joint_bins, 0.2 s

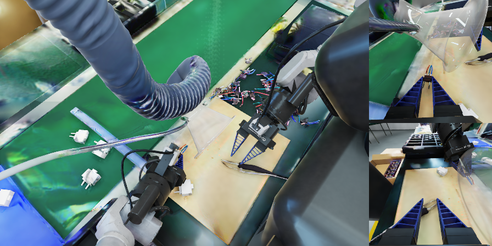R joints -57 -78 101 -113 -5 -21 -55, 221 -91 65, 3 87 -50, 100 -4 0, 36. L joints -61 57 -98 -91 42 -20 80, 373 20 48, 27 -86 -43, -96 -24 -12, 25. Camera 117 275 844, 34 -39 -86, -75 -66 0

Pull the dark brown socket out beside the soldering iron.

128 128 128 128 128 128 128 88 132 147 128 111 130 129 130 0
